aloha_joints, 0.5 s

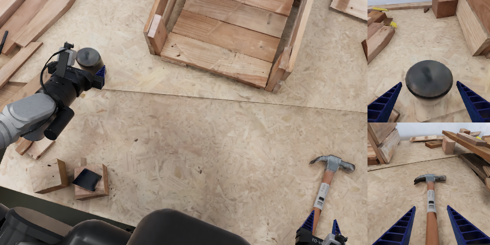R joints 15 -73 52 -117 72 52 41, 281 -360 92, 92 -3 -40, -4 -100 0, 61. L joints -14 73 -45 -92 -25 21 -17, 464 444 92, 84 5 -54, 6 -100 0, 102. Camera 149 4 1120, 23 9 -97, 36 -93 0
[-0.236, 1.281, -0.782, -1.600, -0.440, 0.375, -0.304, 0.99, 0.263, -1.268, 0.903, -2.043, 1.254, 0.911, 0.712, 0.59]

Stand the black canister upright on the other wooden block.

[-0.266, 1.256, -0.797, -1.557, -0.434, 0.358, -0.293, 1.00, 0.263, -1.268, 0.903, -2.043, 1.254, 0.911, 0.712, 0.60]
